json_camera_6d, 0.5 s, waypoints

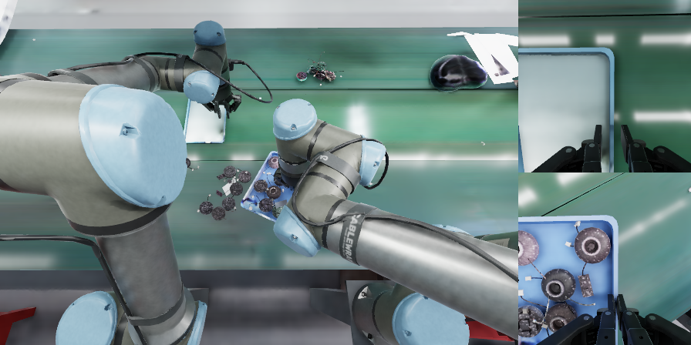R 111 57 692, 19 48 86, 86 34 -38, 6. L -125 -206 878, 0 40 91, 100 0 0, 26. Camera 759, 0 -40 -91
{"right": {"position": [0.111, 0.057, 0.692], "rotation": [0.471, -0.808, 0.354, 0.862, 0.338, -0.378], "gripper": 0.006}, "left": {"position": [-0.125, -0.206, 0.878], "rotation": [0.001, -0.915, 0.404, 1.000, 0.002, 0.002], "gripper": 0.026}}

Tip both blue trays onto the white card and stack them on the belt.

{"right": {"position": [0.064, 0.070, 0.676], "rotation": [0.469, -0.807, 0.358, 0.698, 0.090, -0.711], "gripper": 0.000}, "left": {"position": [-0.201, -0.223, 0.767], "rotation": [-0.015, -0.935, 0.354, 0.996, -0.045, -0.075], "gripper": 0.026}}
